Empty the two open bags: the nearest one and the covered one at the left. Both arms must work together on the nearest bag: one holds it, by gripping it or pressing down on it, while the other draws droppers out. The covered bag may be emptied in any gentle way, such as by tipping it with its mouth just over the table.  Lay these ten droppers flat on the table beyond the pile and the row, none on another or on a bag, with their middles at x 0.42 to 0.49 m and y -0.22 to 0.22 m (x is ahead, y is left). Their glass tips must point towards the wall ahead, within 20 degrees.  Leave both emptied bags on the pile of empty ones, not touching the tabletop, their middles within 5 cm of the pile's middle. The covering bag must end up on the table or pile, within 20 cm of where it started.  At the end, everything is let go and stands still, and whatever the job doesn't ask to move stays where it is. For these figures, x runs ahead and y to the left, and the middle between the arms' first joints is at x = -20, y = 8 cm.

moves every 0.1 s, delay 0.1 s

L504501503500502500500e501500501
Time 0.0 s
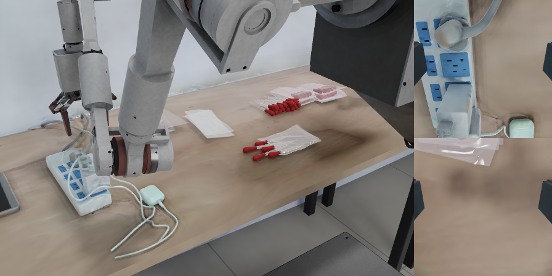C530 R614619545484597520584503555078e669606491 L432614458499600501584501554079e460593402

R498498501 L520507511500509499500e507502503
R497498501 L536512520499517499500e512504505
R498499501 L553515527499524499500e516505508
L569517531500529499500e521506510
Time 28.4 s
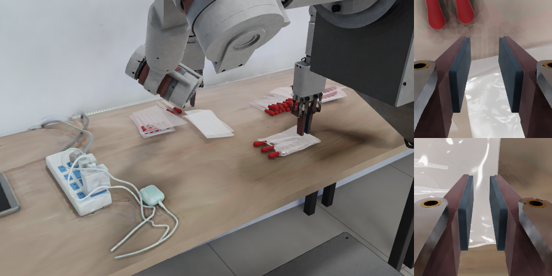C530 R566634494499600499586501551012e632606478 L488629527494600506595504531021e473568440

L549509461497532501500e516531481
L551507456497533500500e519531479
L552503453498534499500e520532476
L552500450498534498500e522531475
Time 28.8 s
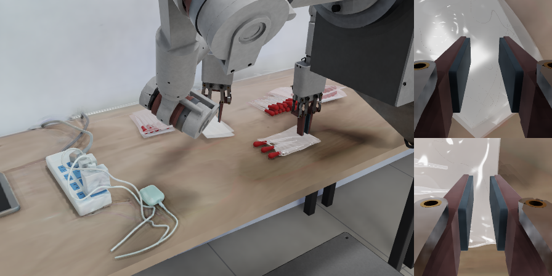C530 R566634494499600499586501551012e632606478 L505632512494600504599506488021e479579433

L548496449499533498500e523529474
L544493449500532497500e522527473
L540492451500529496500e521523474
L533491455501526496500e520520476
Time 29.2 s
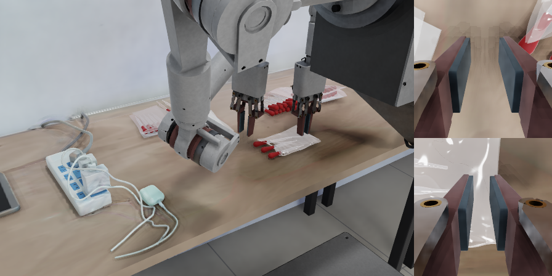C530 R566634494499600499586501551012e632606478 L528630488500600504576503435021e489592421

L527490461501522496500e518517478
L521491468501517496500e515512482
L515493477501513497500e511509487
L508496486500507498500e506505493
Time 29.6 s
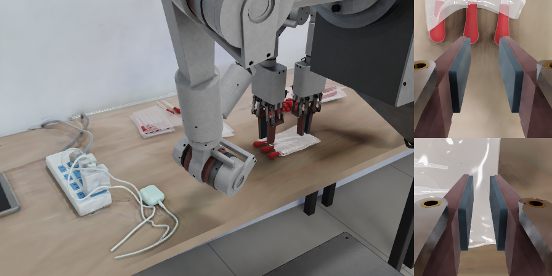C530 R566634494499600499586501551012e632606478 L539626473506600505552501415021e496599412

L503498495e502502497
hold
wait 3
L500506499
L500512499500499500500
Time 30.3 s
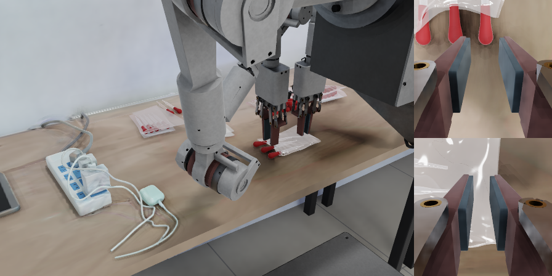C530 R566634494499600499586501551012e632606478 L540625470508600505549500413021e497600411

L499514498
L499514498500499500500
L499514498500498501500e508507486
L499510498e512507488
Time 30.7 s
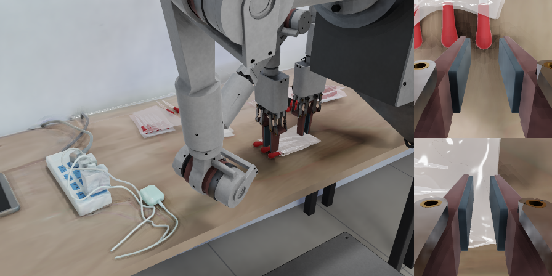C530 R566634494499600499586501551012e632606478 L540631470507600505550501414021e496602407

L501510499
L501513500
L500511500
L500507500e509504492
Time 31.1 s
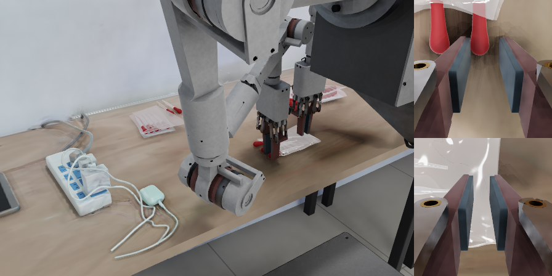C530 R566634494499600499586501551012e632606478 L541635469507600505551501414021e499604404

L500505500e512504491
L502503499500500499485
L500501500500500499485
L500501500500500500491
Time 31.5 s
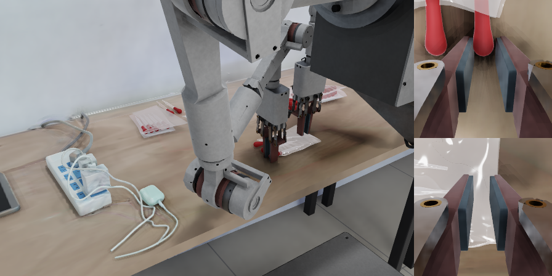C530 R566634494499600499586501551012e632606478 L541637469507600505550501413016e501605401

hold
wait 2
L494499497
L489498494499500501500
L488498493499500502500
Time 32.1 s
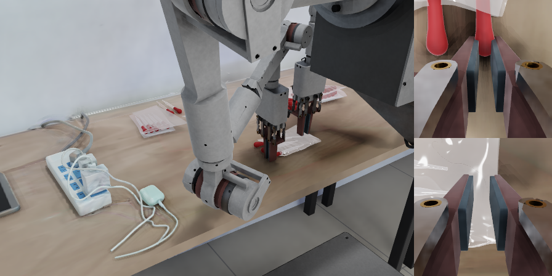C530 R566634494499600499586501551012e632606478 L540637469507600505550501413009e501605401

L488498493499500502500
L488499493499500502500e505503494
L489499494e507503493
L491499493499499501500
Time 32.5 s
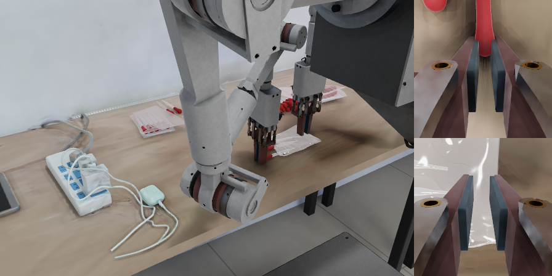C530 R566634494499600499586501551012e632606478 L534637466504600503550501413008e500606399

L489498494
L488498494499500502500
L487498493
L488498493499500501500
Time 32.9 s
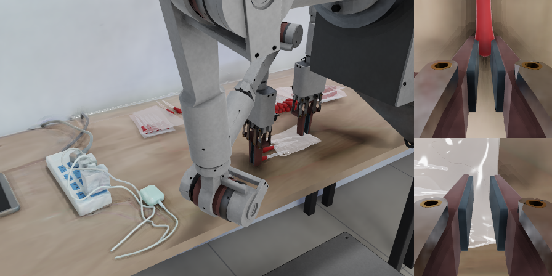C530 R566634494499600499586501551012e632606478 L530636463502600502551501414008e499606397

L489498494499500502500e504502495
L489498494e506502495
L490498493499500501500
L489498493
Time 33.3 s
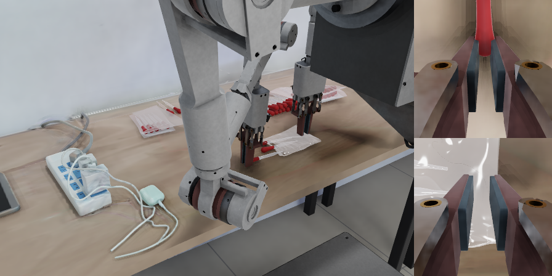C530 R566634494499600499586501551012e632606478 L524635460499600501550501414008e499607396

L489499494499500502500
L490499494
L491498495e503501496
L493499496499500501500e506502496
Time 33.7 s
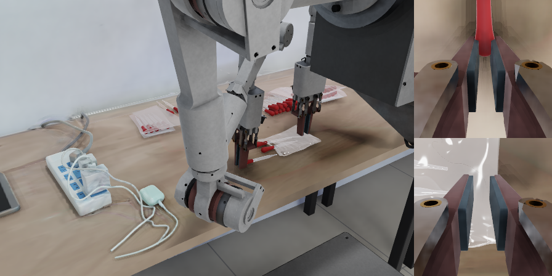C530 R566634494499600499586501551012e632606478 L520634457497600500550501413008e497607394

L495498496
L494497498
L495498499
L496496500
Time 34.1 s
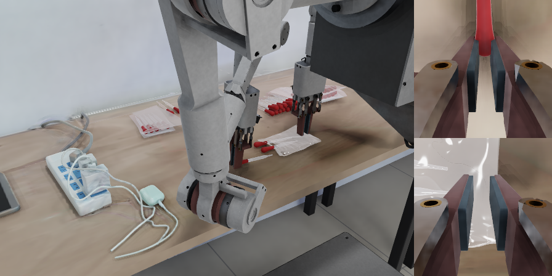C530 R566634494499600499586501551012e632606478 L517633456497600499550500414008e498607394

L496493501
L497490504
L498488506e508497510
L498487506e508496511
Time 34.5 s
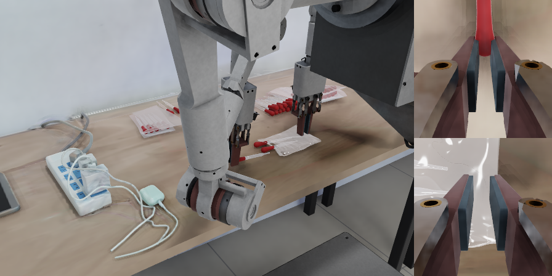C530 R566634494499600499586501551012e632606478 L516630456496600498550500414008e498607395

L499492504
L500497502
hold
hold
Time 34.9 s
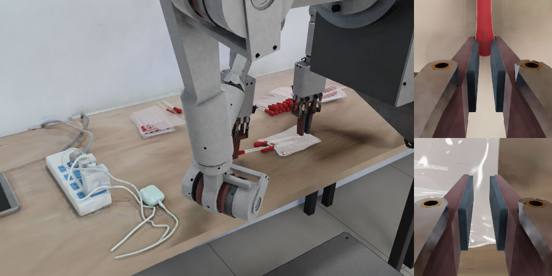C530 R566634494499600499586501551012e632606478 L515628457497600498550500414008e500606398

hold
L499501503500498500500e499500501
L498502510501495501500e498498505
L496502520501492502500e496495511
L493504528501488502500e493492517
L490504537502484502500e491490521
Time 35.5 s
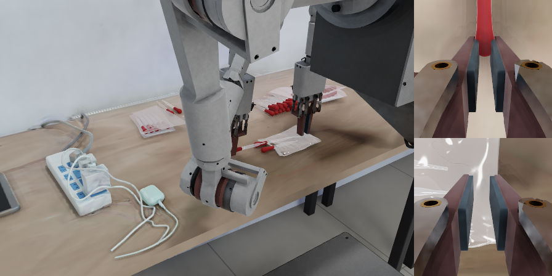C530 R566634494499600499586501551012e632606478 L514628463495600499559502419008e499604402

L487505543502480503500e490487525
L485505548503478503500e489484528
L483504551503476502500e489482530
L481503553503474502500e489479532
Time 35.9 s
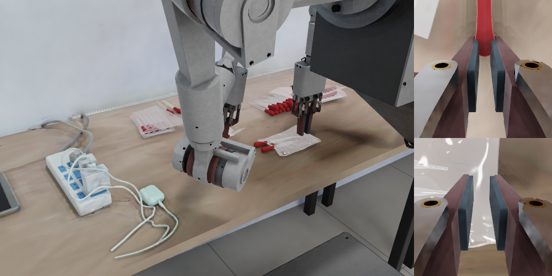C530 R566634494499600499586501551012e632606478 L508631482492600501581507442008e494598413

L479502553504473501500e489476532
L478500552504472500500e489475531
L477499551504471500500e490472531
L478497549504472499500e491471529
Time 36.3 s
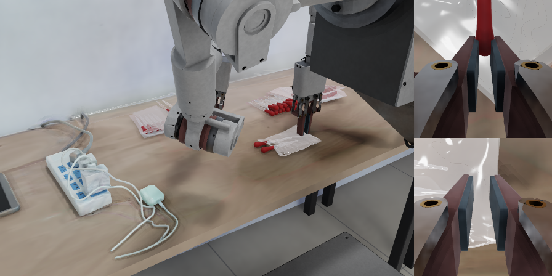C530 R566634494499600499586501551012e632606478 L499632505490599503598510483008e490588426

L478496544504473498500e491471527
L480495540504474498500e493472524
L482495535503476497500e494473522
L484494531503478497500e495475519
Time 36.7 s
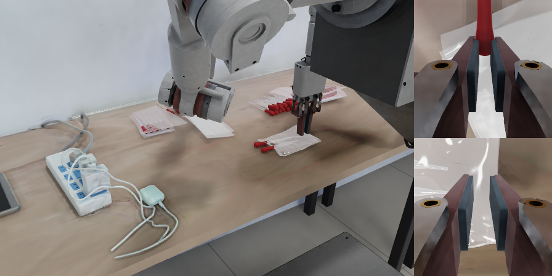C530 R566634494499600499586501551012e632606478 L491631524492600505597507525008e486576437

L486494525503481498500e496478516
L490495519502485498500e498482512
L493496514501490498500e499486509
L496497508501494499500e499492505
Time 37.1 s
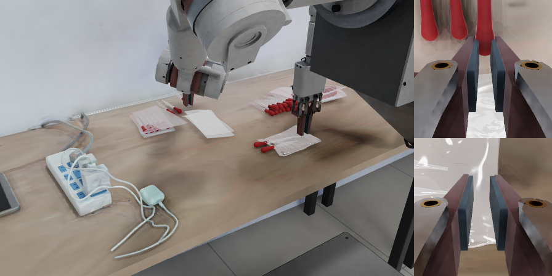C530 R566634494499600499586501551012e632606478 L485630534494600507587502550008e485568443

L499499502e500497502
hold
hold
hold
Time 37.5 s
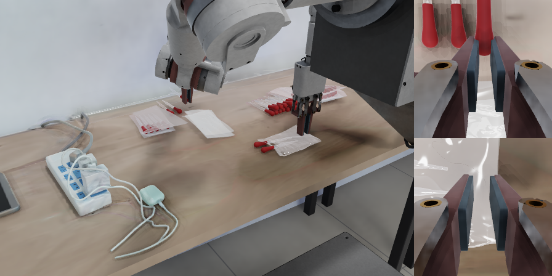C530 R566634494499600499586501551012e632606478 L485629535494600508585501553008e485566444

hold
L500506500
L499512500
L499513500e489497499
L500511500e486496500
L497510499
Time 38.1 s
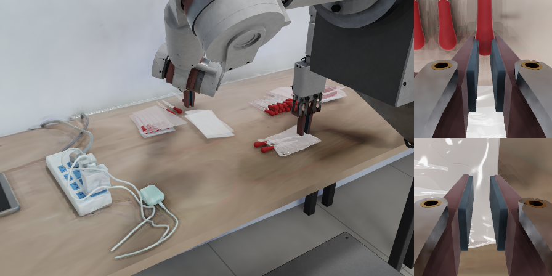C530 R566634494499600499586501551012e632606478 L486633536495600508585500553008e483566444

L499509499
L500505499
L499504499e488494501
L499504500e486492502
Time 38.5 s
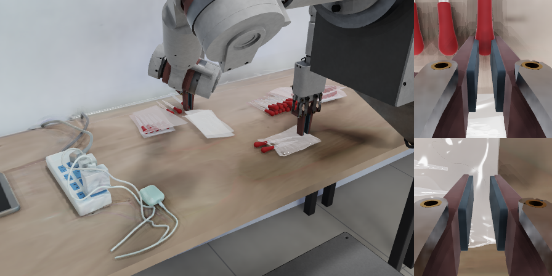C530 R566634494499600499586501551012e632606478 L486636536495600508585500553008e481566444

L496502500499501501511
L499501500499500500511
L500500500500500500507
hold
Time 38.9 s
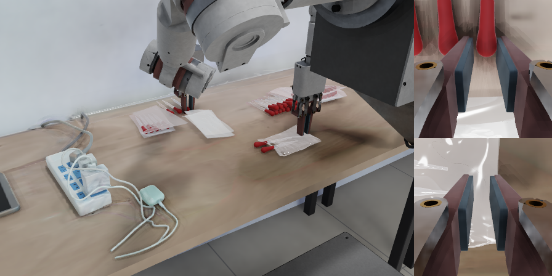C530 R566634494499600499586501551012e632606478 L485637536495600507585500553018e478564444

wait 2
L500494500
L500488500
L500490500
L500490501500500500505e489492502
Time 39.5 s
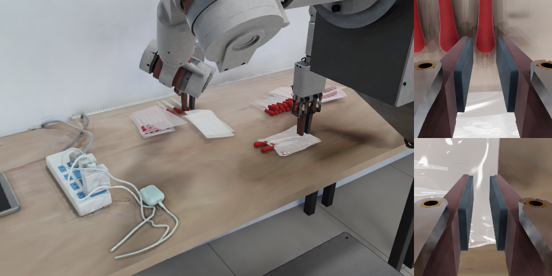C530 R566634494499600499586501551012e632606478 L486635535495600507585501553018e478564444

L500487500500500500505e487490502
L497488500
L498495501
hold
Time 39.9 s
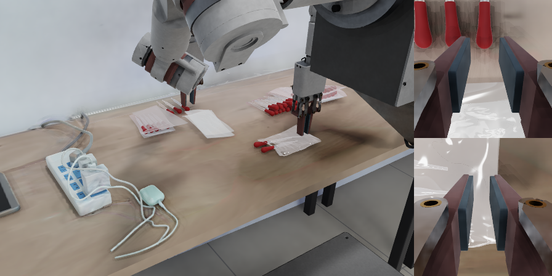C530 R566634494499600499586501551012e632606478 L486630536495600507585500553022e475561445

hold
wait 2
L502500498500501500500e500502499
L508502494500506500500e501507496
L516503489499513501500e502511494
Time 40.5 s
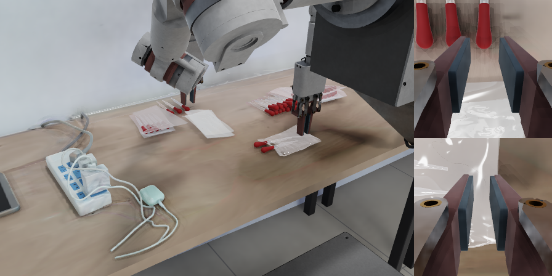C530 R566634494499600499586501551012e632606478 L486629536495600508586500551022e475562444

L524505482498519501500e504515492
L530505476498524501500e505520488
L535505470498527501500e506524485
L539504466498530500500e508526483
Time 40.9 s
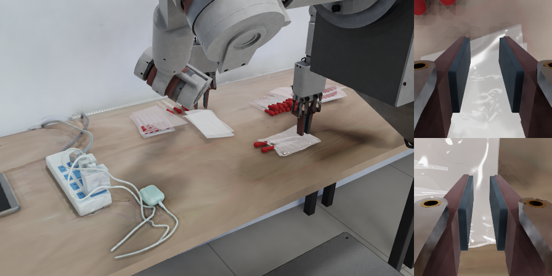C530 R566634494499600499586501551012e632606478 L497630527496600507598503521022e476569440

L541504461498533500500e509527481
L542502456498534500500e509528479
L541500453499534499500e510527478
L540497452500534498500e510527476
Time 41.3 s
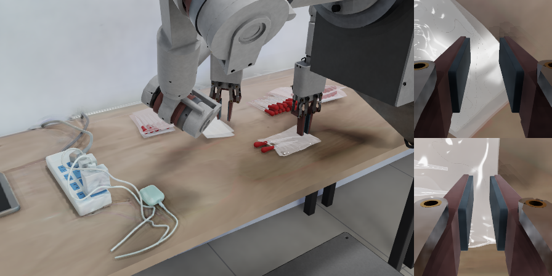C530 R566634494499600499586501551012e632606478 L515631510498600506595504469022e480580432

L537496452500533498500e511524477
L533495454500530498500e511522478
L528493456500527497500e511519479
L523493461501524497500e509516481
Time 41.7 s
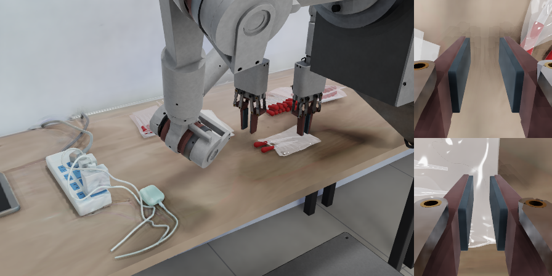C530 R566634494499600499586501551012e632606478 L530629490503600505569501428022e484590423

L517494468501519498500e507513484
L512495477500513498500e506509489
L508497487500507499500e504505494
L503499495e501502497
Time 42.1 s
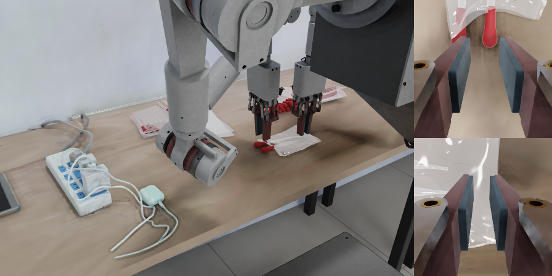C530 R566634494499600499586501551012e632606478 L537626478507600505549500413022e487595417

hold
hold
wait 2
L499506500
L498512500
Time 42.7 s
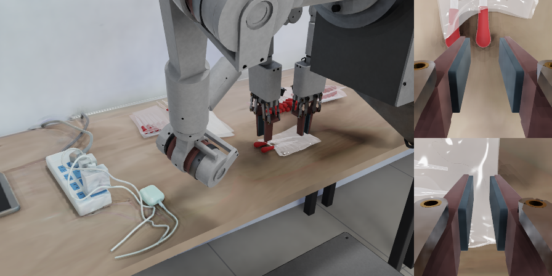C530 R566634494499600499586501551012e632606478 L537626477507600505548501412022e488595416

L497514499
L497514499e511511485
L498510499e516511486
L503510498
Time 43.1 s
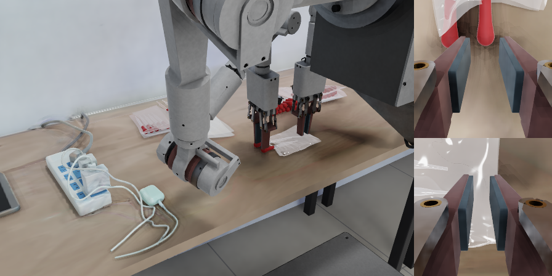C530 R566634494499600499586501551012e632606478 L536632476507600505546501411022e488598412

L502513500
L501511500
L500507500e511506491
L500505500e514507491
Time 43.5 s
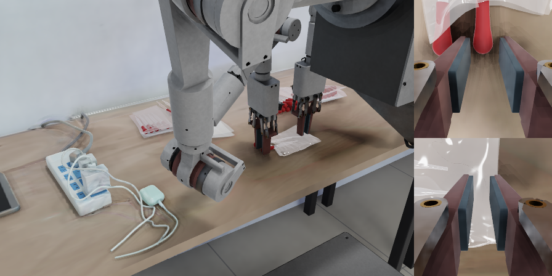C530 R566634494499600499586501551012e632606478 L536636477507600505547501412022e491600410

L502502499500499499485
L501501499500499499485
L500500500500500500491
hold
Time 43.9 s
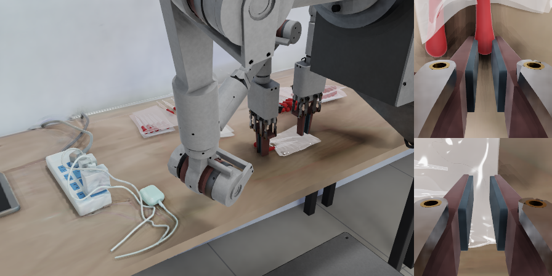C530 R566634494499600499586501551012e632606478 L537637476507600504547500412009e493601408

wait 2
L495500498
L489500495
L487500493
L488499494e502505489
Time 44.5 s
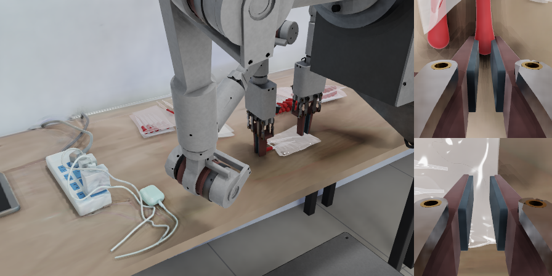C530 R566634494499600499586501551012e632606478 L534637475508600505547501412008e492602406

L488499493e504506489
L491500493
L490499494
L488499494
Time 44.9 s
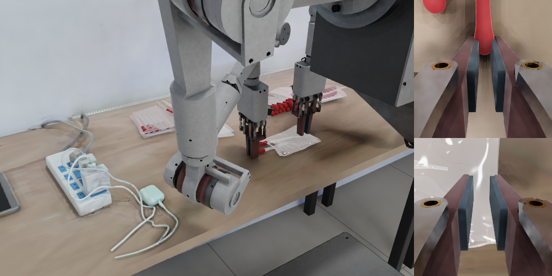C530 R566634494499600499586501551012e632606478 L529637472507600505547501412008e492603403

L488500494
L488500493e502504490
L488499493e504505489
L491499494
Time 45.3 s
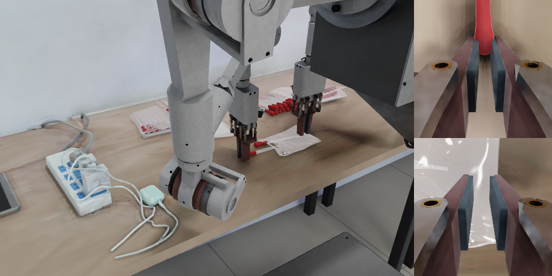C530 R566634494499600499586501551012e632606478 L523637469507600505547501412008e490604399

L489500494
L488500493
L488499493
L488499494e502503491
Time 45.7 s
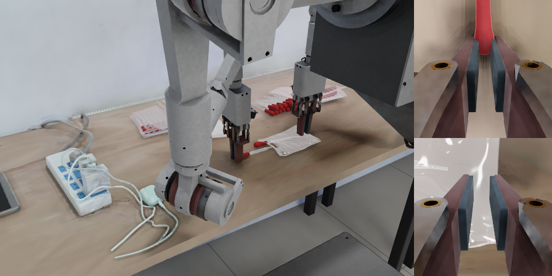C530 R566634494499600499586501551012e632606478 L519636467507600505547501412008e488605396

L489500494e504503491
L491500494
L494500496
L494499497
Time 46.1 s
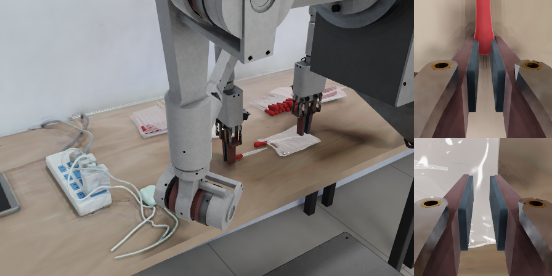C530 R566634494499600499586501551012e632606478 L514636465507600505547501412008e488606393

L493497497
L495498499
L497496501e507501501
L497492501e508500504
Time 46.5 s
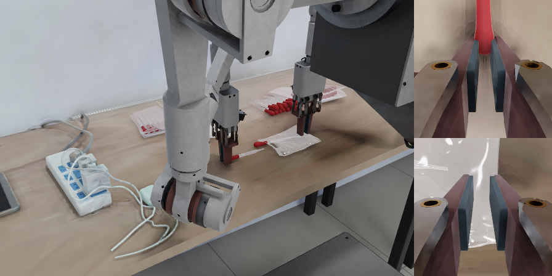C530 R566634494499600499586501551012e632606478 L512635464507600504547501412008e487606393

L499489503
L499488505
L500487506
L499487505
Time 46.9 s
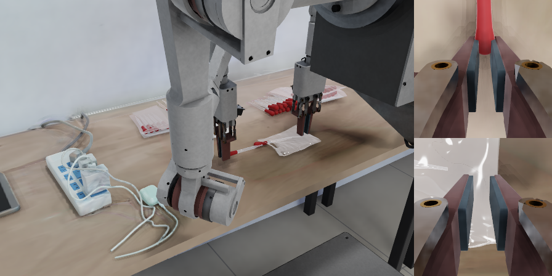C530 R566634494499600499586501551012e632606478 L511632464507600504547500412008e489606395

L500493503
L500498502
L500500500
hold
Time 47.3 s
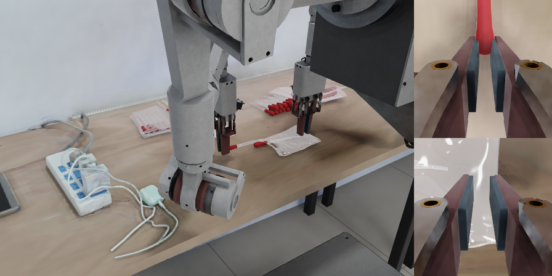C530 R566634494499600499586501551012e632606478 L511629465507600504547500412008e489605398

L500500502500499500500e500499501
L499501509500496500500e499497506
L499502518500492501500e497495511
L498503526499488501500e496492517
L496504532499485501500e496489522
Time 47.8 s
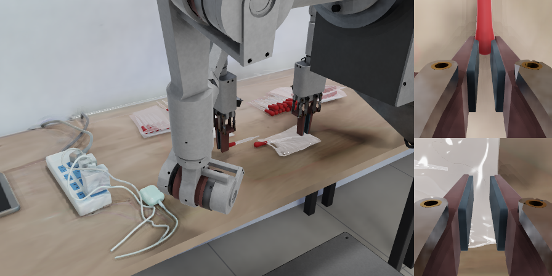C530 R566634494499600499586501551012e632606478 L510630470506600504555500417008e489603401

L494504538500482502500e495487525
L494504543500479502500e494484529
L492503546499477501500e494480532
L490502548500475501500e495478533
